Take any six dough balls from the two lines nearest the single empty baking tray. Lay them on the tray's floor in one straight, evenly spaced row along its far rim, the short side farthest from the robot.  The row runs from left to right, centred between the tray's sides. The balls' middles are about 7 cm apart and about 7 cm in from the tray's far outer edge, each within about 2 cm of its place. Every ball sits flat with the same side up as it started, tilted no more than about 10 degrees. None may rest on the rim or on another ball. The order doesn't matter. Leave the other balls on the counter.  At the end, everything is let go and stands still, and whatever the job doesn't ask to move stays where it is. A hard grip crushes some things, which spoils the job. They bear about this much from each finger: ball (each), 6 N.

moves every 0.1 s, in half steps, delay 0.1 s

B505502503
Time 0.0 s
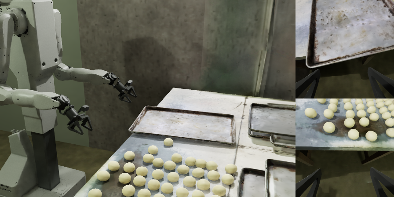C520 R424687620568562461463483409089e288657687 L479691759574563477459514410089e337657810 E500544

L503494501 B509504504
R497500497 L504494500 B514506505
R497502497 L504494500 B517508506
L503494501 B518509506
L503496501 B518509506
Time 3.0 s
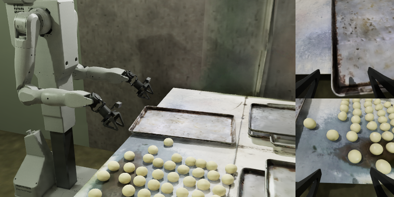C520 R469687633571562467472483406089e328657688 L511691777576563484468514406090e365657814 E500544

B518509506
B518509506
B518509506
B518509507
B518509507
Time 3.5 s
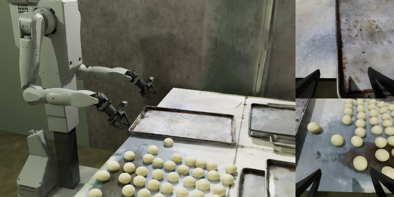C520 R476687636572562468473483405089e335657688 L517691780576563485469514406090e370657816 E500544

B518509506
B518509506
B518509506
B519509506
B519509506
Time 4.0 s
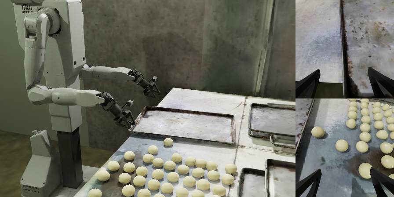C520 R484687640572562470475483405089e342657689 L522691784576563486471514405090e375657817 E500544

B519509506
B518509506
B518509506
B518509506
B518509506
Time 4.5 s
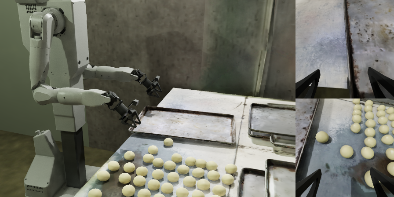C520 R492687643573562471476483404089e349657690 L528691788576563487472514405090e380657818 E500544

B518509506
B518509506
B518509507
B518509506
B519509506
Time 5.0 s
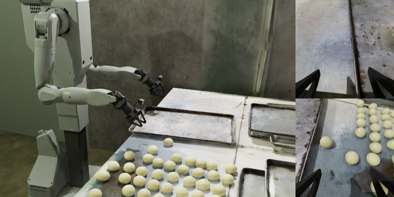C520 R500687646573562472478483404089e356657691 L533691792577563489474514405090e385657820 E500544

B519509506
B519509506
B518509506
B518509506
B518509506
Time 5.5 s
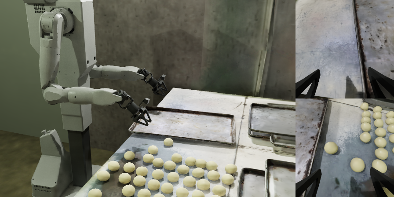C520 R508687649574562473479483404089e363657692 L539691796577563490476514404090e390657821 E500544

B518509506
B518509506
B518509506
B518509507
B519509506
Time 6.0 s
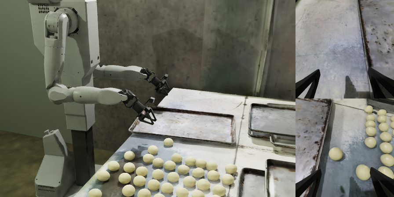C520 R516687653574562474481483403089e370657693 L544691800577563491477514404090e395657823 E500544

B519509506
B519509506
B518509506
B518509506
B518508506
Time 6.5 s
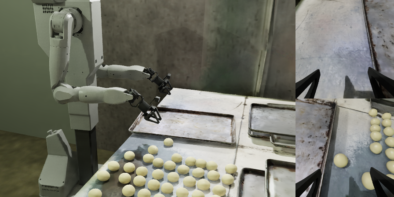C520 R524687657575562476483483403089e377657695 L549691804577563492479514403090e400657825 E500544

B518508506
B518508506
B519509507
B519509507
B519509506
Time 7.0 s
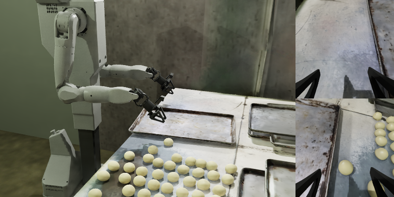C520 R531687661575562477484483403089e384657696 L554691808577563494480514403090e405657826 E500544

B518509506
B518509506
B518509506
B518509506
B519509506
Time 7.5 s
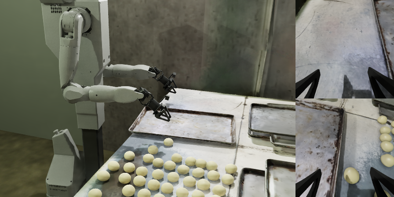C520 R539687665575562478486483403089e391657698 L560691812577563495482514403090e410657828 E500544

B519509506
B519509506
B518509506
B518509506
B518509506
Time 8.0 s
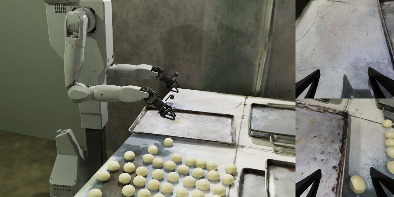C520 R546687669576562479487483402089e398657699 L565691817577563496483514402090e415657830 E500544

B518508506
B519508506
B519508506
B519509506
B518509506
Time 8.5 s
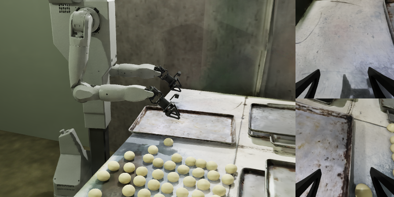C520 R554687673576562481489483402089e405657701 L570691821577563497485514402090e419657832 E500544

B518509507
B518509506
B518509506
B519509506
B519509506
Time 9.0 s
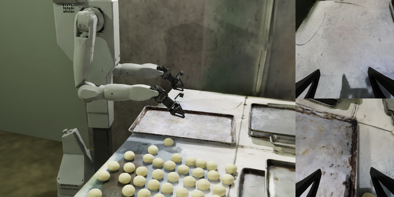C520 R561687677576562482491483402089e412657703 L575691826577563499487514402090e424657834 E500544

B519509506
B519509506
B518509507
B518509506
B518508506
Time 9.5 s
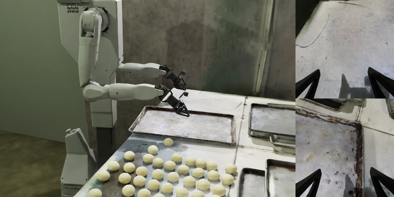C520 R569687682577562483492483402089e419657705 L580691831577563500488514402090e429657837 E500544

B518508506
B519508506
B519509506
B519509506
B519509507
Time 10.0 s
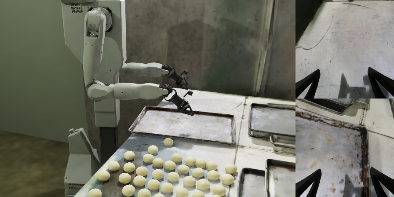C520 R576687686577562484494483402089e426657707 L584691835577563501490514402090e434657839 E500544

B518509506
B518509506
B518509506
B518509506
B519508506
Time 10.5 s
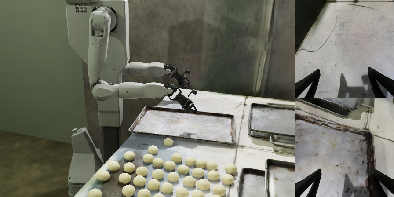C520 R583687691577562486495483402089e433657709 L589691840577563503492514401090e438657841 E500544

B519508506
B519508506
B518509506
B518509506
B518509506
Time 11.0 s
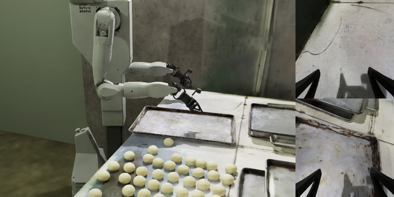C520 R590687696577562487497483402089e440657711 L594691845577563504493514401090e443657844 E500544

B518509506
B519509506
B519509507
B519508507
B519508506
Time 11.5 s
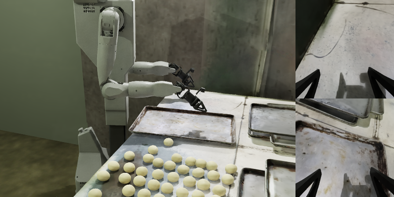C520 R597687701578562488499483402089e447657714 L598691850577563505495514401090e448657846 E500544

B519508506
B518509506
B518509506
B518509506
B519509506
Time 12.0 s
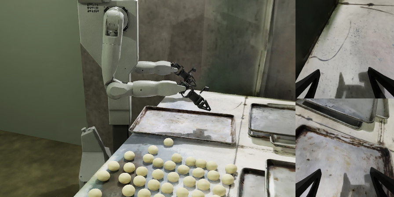C520 R604687706578562489500483401089e453657717 L603691855577563506496514401090e452657849 E500544

B519508506
B519508506
B519508506
B518509506
B518509506
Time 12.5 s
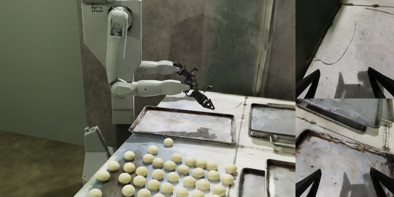C520 R611687711578562491502483402089e460657719 L607691860577563508498514401090e457657851 E500544

B518509506
B519509506
B519509506
B519508507
B519508507
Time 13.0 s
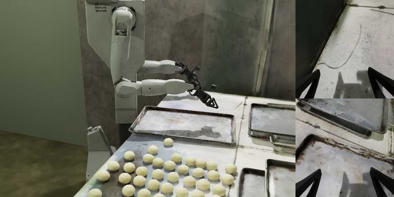C520 R618687716578562492503483402089e466657722 L612691865577563509500514401090e461657854 E500544

B514506504
B509504502
B505503501
hold
hold
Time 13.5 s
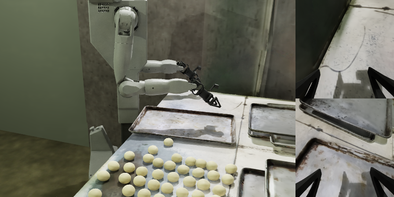C520 R622687719578562493504483402089e471657723 L614691868577563510501514401090e464657856 E500544

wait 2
R497500488
R493500474500502502500
R486502443502504502500
R481504421504504504500
R473508391504506506500
R467508373504510508500
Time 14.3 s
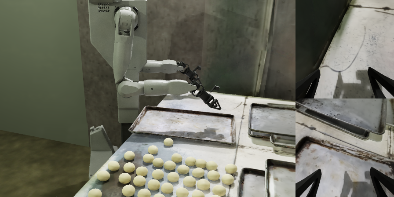C520 R620687708577563493502486401089e470656719 L614691869577563510501514401090e464657856 E500544

R464508362504512510500
R464512366505510512500
R464514366505510512500
R464510362505512512500
R464510362507514512500
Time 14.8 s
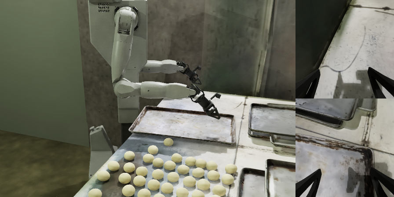C520 R612688674571570489494490401089e468653706 L614691869577563510501514401090e464657856 E500544

R466510364507512512500
R466510364507512512500
R466506360505512512500
R468504359505514512500
R468504361505514512500
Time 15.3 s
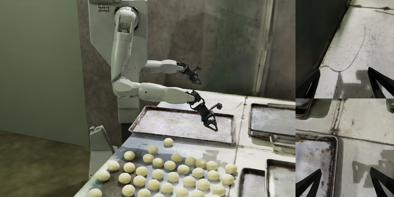C520 R602692640561578486483496402089e470647691 L614691869577563510501514401090e464657856 E500544

R470504363506512510500e515454419
R472502361506510508500e518448415
R468506353504510508500
R466512350504510508500
R477518375502506504500
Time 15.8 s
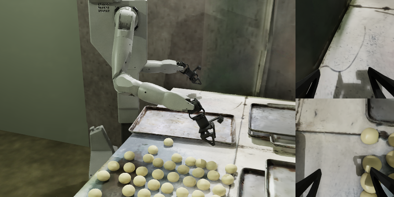C520 R593695606552584485474499404089e474637674 L614691869577563510501514401090e464657856 E500544

R481526393500504502500
R489536431
R492542456
R499536482
R502524494
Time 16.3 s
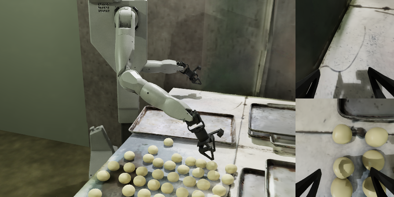C520 R589704586550585484471500404089e483630665 L615691869577563510501514401090e464657856 E500544

R502510498
R504502500
hold
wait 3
R502516508500500500495
R501530514500500500495
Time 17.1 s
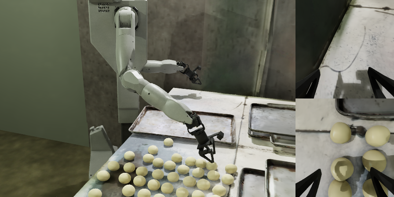C520 R589706586551585484471500404088e486630666 L615691869577563510501514401090e464657856 E500544

R499554516502500500495
R497570514502500502495
R498558508502500502495
R504540502500502500495
R504524500500502498495
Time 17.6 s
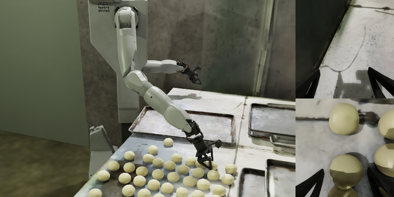C520 R588719589550585485471500404078e491631669 L615691869577563510501514401090e464657856 E500544

R506514498500500498495
R502508498500500500495
R500502500500500500495
R498500498498500500495
R496502498498500502495
